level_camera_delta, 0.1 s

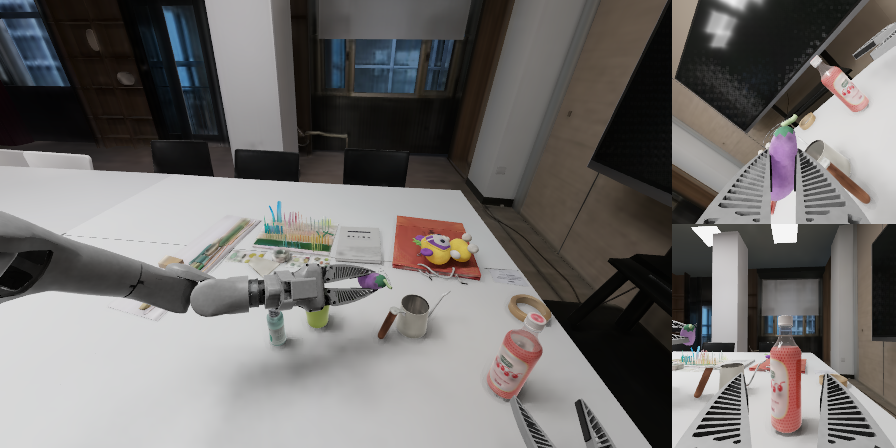R 365 497 244, 5 -9 100, 100 0 -5, 99. L 80 431 481, 95 13 28, 10 75 -66, 31. Base. Camera 618, 0 50 87, 100 -1 0

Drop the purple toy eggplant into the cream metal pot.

R500500500500500500501 L532503511481482481497 B500500500
